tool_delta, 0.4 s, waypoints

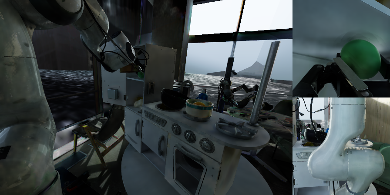R -30 47 913, 40 60 69, -89 9 44, 61. Camera 687, 1 24 97, 100 -4 0

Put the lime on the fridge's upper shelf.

R494511503497497499465
